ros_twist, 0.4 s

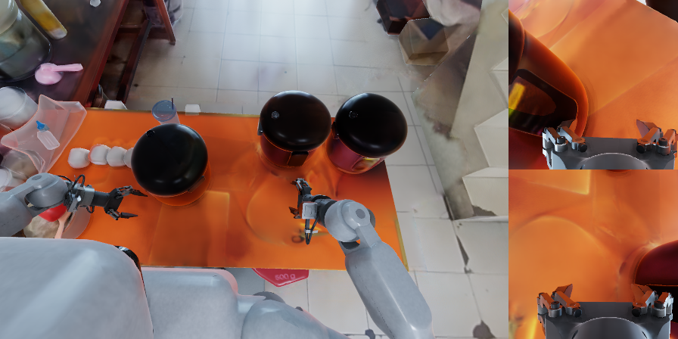R 336 -319 142, 42 27 -87, 90 -1 43, 88. L 299 246 56, 4 -65 -76, -78 45 -43, 89. Camera 107 -175 931, 38 -1 -92, 3 -100 2

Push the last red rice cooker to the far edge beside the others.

right_twist: {linear: {x: 0.000, y: 0.000, z: 0.000}, angular: {x: 0.00, y: 0.00, z: 0.00}}
right_gripper: {position: 0.089}
left_twist: {linear: {x: 0.027, y: -0.021, z: 0.005}, angular: {x: 0.00, y: -0.01, z: -0.02}}
left_gripper: {position: 0.089}
